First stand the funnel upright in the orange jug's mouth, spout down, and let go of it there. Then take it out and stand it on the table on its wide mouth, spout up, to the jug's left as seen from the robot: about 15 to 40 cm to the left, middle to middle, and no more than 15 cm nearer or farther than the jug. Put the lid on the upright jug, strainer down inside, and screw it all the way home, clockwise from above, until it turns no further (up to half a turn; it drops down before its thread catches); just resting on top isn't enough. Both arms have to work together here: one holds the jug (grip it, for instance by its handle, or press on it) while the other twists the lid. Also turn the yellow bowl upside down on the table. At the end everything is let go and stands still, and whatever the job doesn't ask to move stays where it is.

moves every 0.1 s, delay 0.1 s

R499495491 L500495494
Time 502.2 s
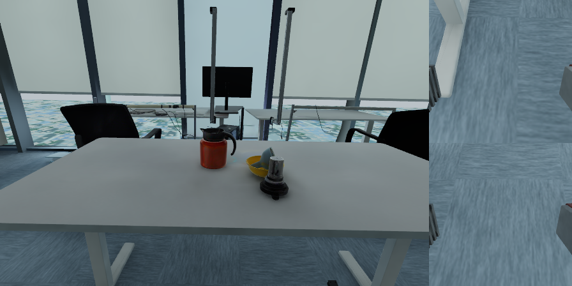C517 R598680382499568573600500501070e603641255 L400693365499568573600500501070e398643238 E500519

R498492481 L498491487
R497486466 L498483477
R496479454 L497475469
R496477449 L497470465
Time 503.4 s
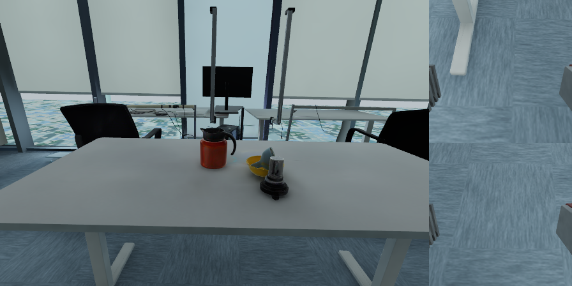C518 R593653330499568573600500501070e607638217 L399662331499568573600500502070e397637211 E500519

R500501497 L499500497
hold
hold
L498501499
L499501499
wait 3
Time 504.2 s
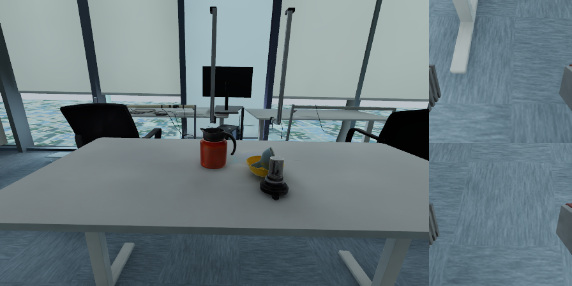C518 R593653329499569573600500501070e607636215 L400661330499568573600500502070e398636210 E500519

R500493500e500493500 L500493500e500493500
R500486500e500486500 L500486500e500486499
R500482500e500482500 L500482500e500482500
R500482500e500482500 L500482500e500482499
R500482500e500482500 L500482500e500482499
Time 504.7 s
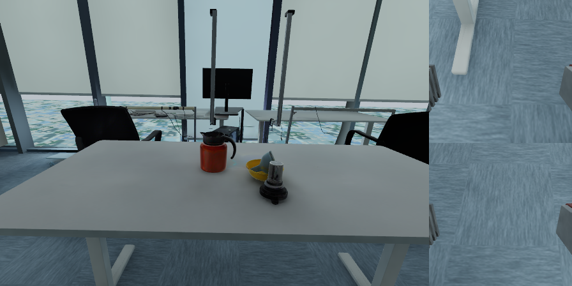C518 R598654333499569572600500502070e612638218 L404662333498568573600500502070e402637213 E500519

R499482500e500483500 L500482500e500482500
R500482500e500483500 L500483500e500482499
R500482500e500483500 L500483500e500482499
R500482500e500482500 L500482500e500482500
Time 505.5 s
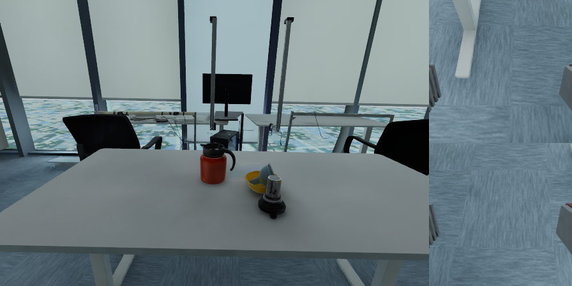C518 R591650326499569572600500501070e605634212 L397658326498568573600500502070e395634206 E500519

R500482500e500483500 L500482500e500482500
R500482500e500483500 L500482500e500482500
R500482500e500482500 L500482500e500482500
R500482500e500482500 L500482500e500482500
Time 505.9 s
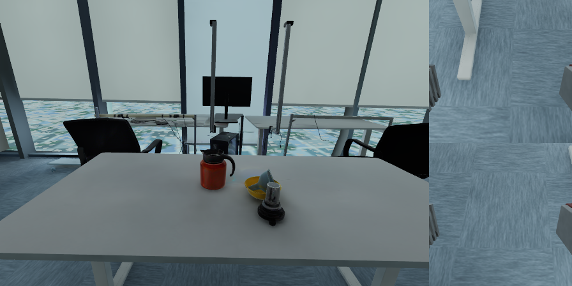C517 R595650328499569572600500502070e609634214 L401659328498568573600500502070e400634208 E500519

R500483500e500482500 L500482500e500482500
R500483500e500482500 L500482500e500482500
R500482500e500482500 L500482500e500482500
R500482500e500483501 L500482500e500482500
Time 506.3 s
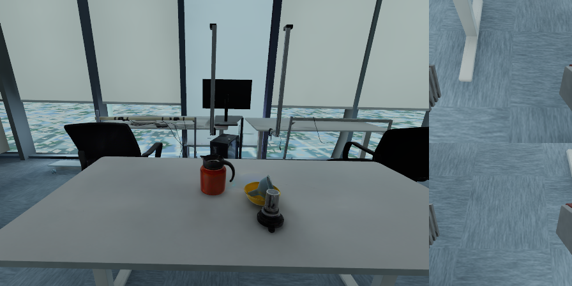C518 R596653330499569572600500502070e610637215 L401662329498568573600500502070e400637209 E500519

R500482500e500483500 L500482500e500482500
R500482500e500482500 L500482500e500482500
R500482500e500482500 L500483500e500482500
R500482500e500482500 L500482500e500482500
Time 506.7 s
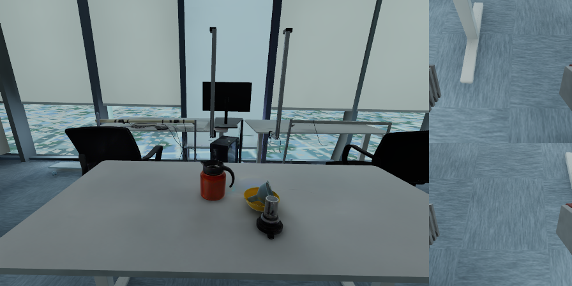C518 R596654332499569572600500501070e610638218 L402662333498568573600500502070e400638212 E500519

R500482500e500482500 L500482500e500482500
R500482500e500482500 L500482500e500482500
R500482500e500482500 L500482500e500482500
R500482500e500482500 L500482500e500482500
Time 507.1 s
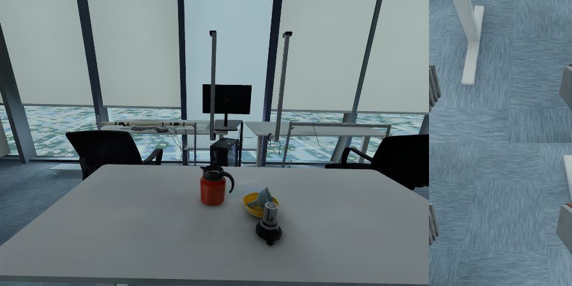C518 R594653326500569572600500500070e606637211 L400661329500568573600500500070e396636209 E500519

R500482500e500483500 L500482500e500482500
R500482500e500483500 L500482500e500482500
R500483500e500482500 L500483500e500482500
R500482500e500482500 L499482500e500482500
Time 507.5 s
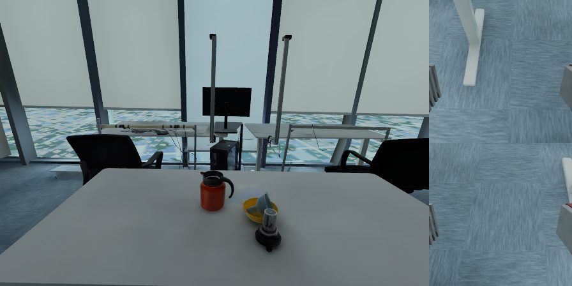C518 R595652328500569572600500501070e608636213 L401661329499568573600501501070e399636209 E500519

R500482500e500482500 L500482500e500482500
R500482500e500482500 L500482500e500482500
R500483500e500482500 L500482500e500482500
R500483500e500482500 L500482500e500482500
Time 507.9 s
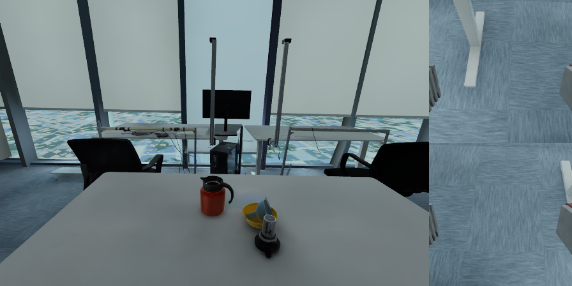C518 R594650327500569572600500500070e607634212 L400658329499568573600500501070e398633209 E500519

R500482500e500482500 L500482500e500482500
R500482500e500483501 L500483500e500482500
R500482500e500483500 L500483500e500482500
R499482500e500482500 L500482500e500482500
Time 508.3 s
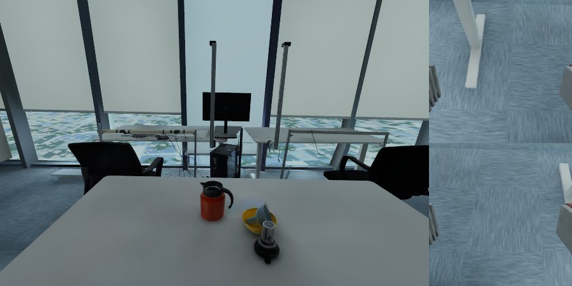C517 R591652330500569572600500500070e604636216 L397660333499568573600500501070e394635212 E500519

R500482500e500482500 L500482500e500482500
R500482500e500482500 L500482500e500482500
R500482500e500482500 L500482500e500482500
R500482500e500482500 L500482500e500482500
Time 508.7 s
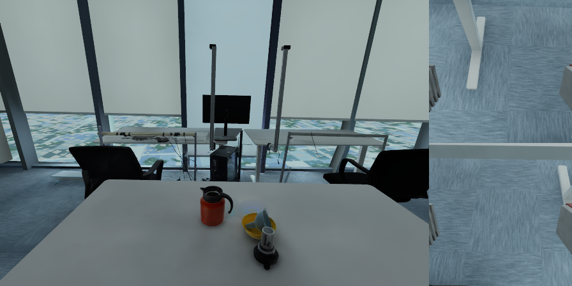C517 R595649328499569572600500501070e609633214 L401658329499568573600500502070e399633208 E500519

R500483500e500482500 L500482500e500482500
R500483500e500483500 L500482500e500482500
R500482500e500483500 L500483500e499482500
R500482500e500482501 L500483500e500482500
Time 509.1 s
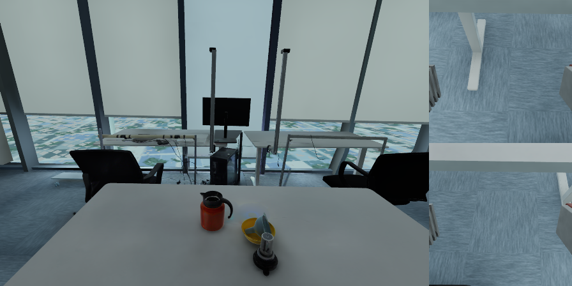C518 R591655327500569572600500501070e604639212 L397663328499568573600500501070e395639208 E500519

R500482500e500482500 L500482500e500482500
R500482500e500482500 L500482500e500482500
R500482500e500482500 L500482500e500482500
R500482500e500482500 L500482500e500482500
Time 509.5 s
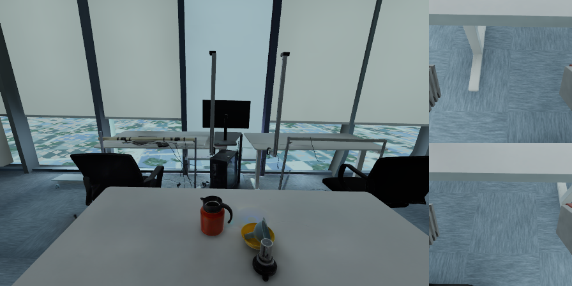C517 R595649330499569572600500501070e608633216 L400658331498568573600500502070e399633210 E500519

R500483500e500482500 L500482500e500482500
R500483500e500482500 L500482500e500482500
R500482500e500482500 L500482500e500482500
R500482500e500482500 L500482500e500482500
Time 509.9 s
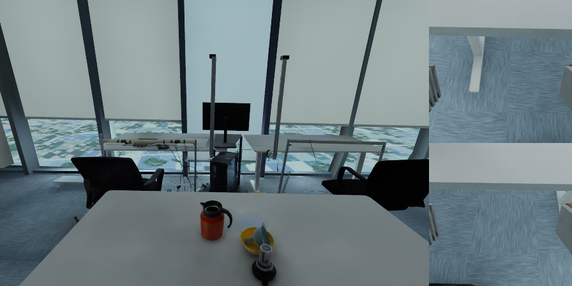C518 R595654326500569573600500501070e608638211 L401662327499568573600500501070e399638207 E500519

R500488500e500488500 L500489500e500488500
R500495500e500496500 L500496500e500495499
Re500499500 Le500498499
Re500499500 Le500498499
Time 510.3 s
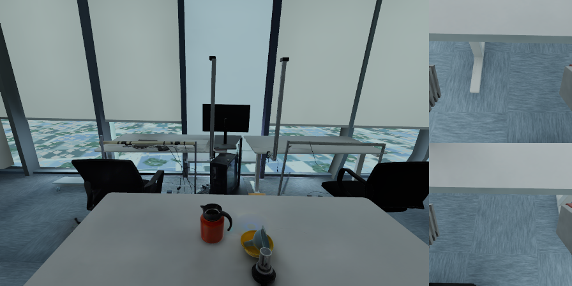C518 R597654330499569572600500502070e612638216 L403662329498568573600500503070e403638209 E500528

Re500499500 Le500498499
Re500499500 Le500498499
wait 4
E500706
E500706
E500662
E500591
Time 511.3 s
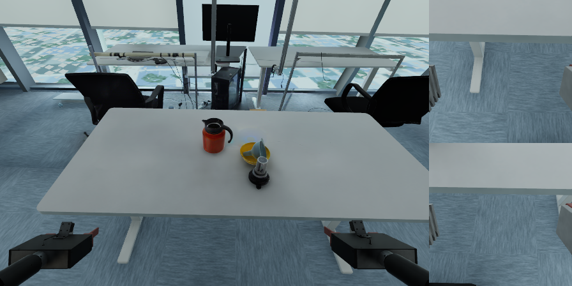C541 R597649324500569572600500500070e610633210 L403657326499568573600500501070e400633206 E500546

E500526
hold
hold
B505500501
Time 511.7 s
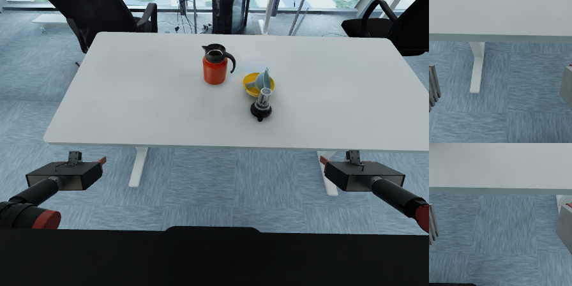C559 R597643323499569572600500501070e610628210 L402652325499568573600500501070e401627205 E500560

B510500501
B515499500
B518499500
B519499500
B519499500
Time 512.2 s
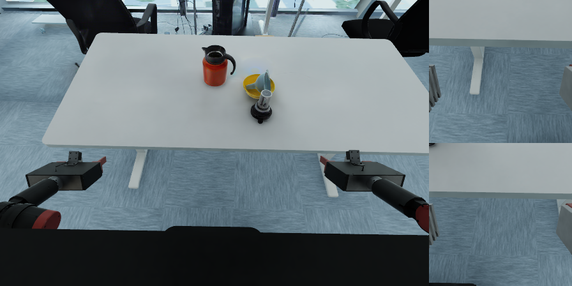C559 R595644323500569572600500500070e607628208 L401652326499568573600500501070e398627205 E500560

B519499500
B519499500
B519498500
B519498500
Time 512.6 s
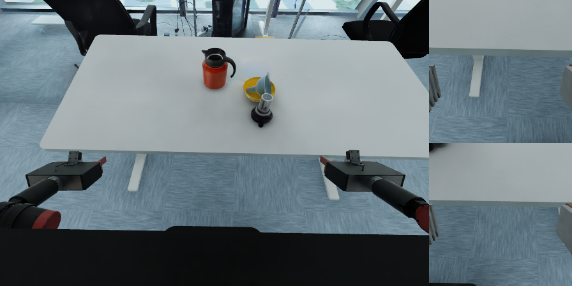C559 R596644325500569572600500500070e608628210 L402652328499568573600500500070e399627208 E500560

B519498500
B519498500
B519499500
B519499500
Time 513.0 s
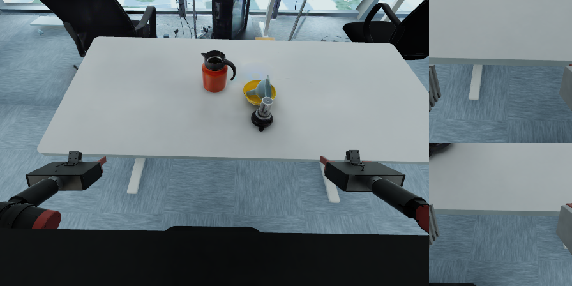C559 R597645324500569572600500501070e610629209 L403653325499568573600500501070e400628205 E500560

B519498500
B519498500
B519498500
B519498500
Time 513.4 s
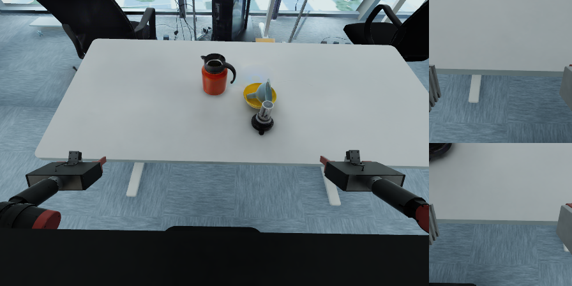C559 R595646325500569572600500501070e608631211 L401655327499568573600500501070e399630207 E500560

B518499500
B518499500
B518499500
B519498500
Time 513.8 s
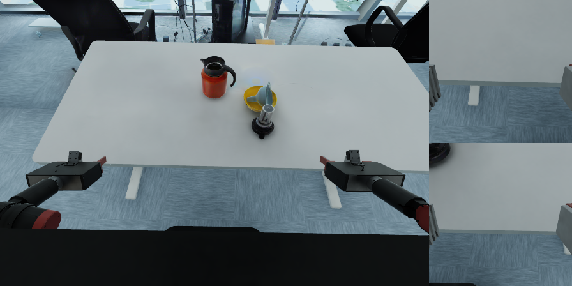C558 R595645325500569572600500500070e608629211 L401653328499568573600500501070e398628208 E500560

B519498500
B519498500
B519498500
B519498500
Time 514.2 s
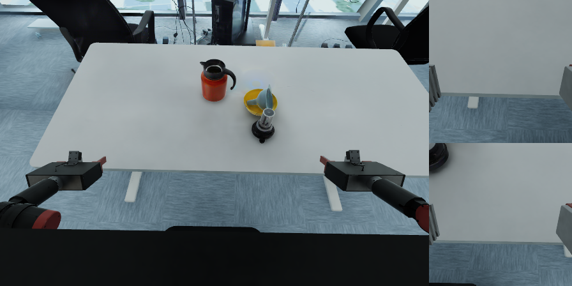C559 R600640325499569572600500501070e613624211 L406648326499568573600500502070e404623206 E500560

B519498500
B519498500
B519499500
B519499500
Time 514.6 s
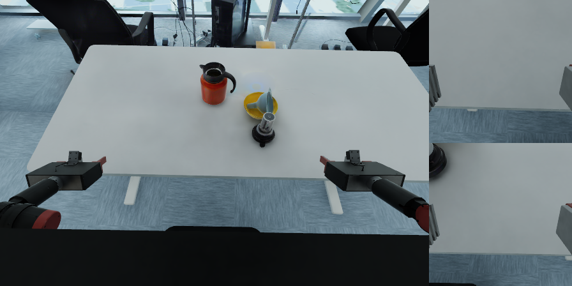C559 R592645321500569572600500501070e605629207 L398653323499568573600500501070e395628203 E500560

B519499500
B519498500
B519498500
B519498500
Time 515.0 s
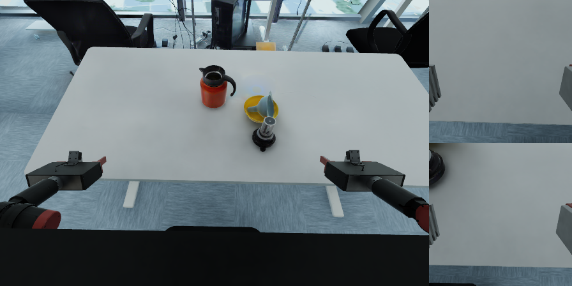C559 R596641326498569572600500502070e611625212 L402650325498568573600500503070e402625204 E500560

B519498500
B519498500
B519498500
B519499500
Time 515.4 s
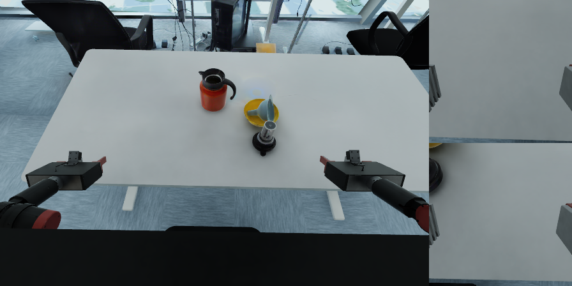C559 R597643323500569572600500500070e609628209 L402652326499568573600500501070e399627206 E500560

B518499500
B518499500
B518498500
B519498500
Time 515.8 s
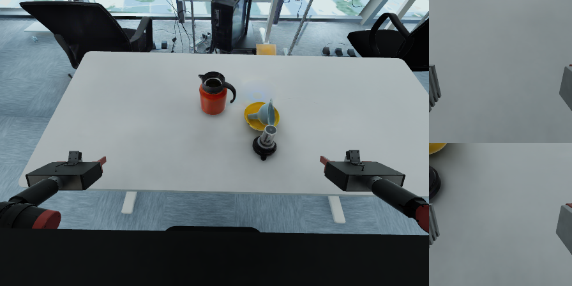C559 R600641329500569572600500500070e612625215 L406649332499568573600500501070e403625212 E500560

B519498500
B519498500
B519499500
B519499500
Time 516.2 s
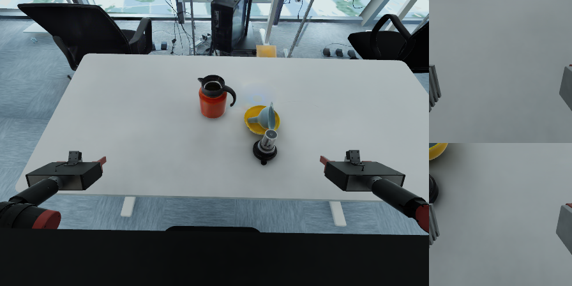C559 R594644319502569572600500498070e604628205 L400652327501568573600500498070e394627206 E500560

B519498500
B519498500
B519498500
B519498500
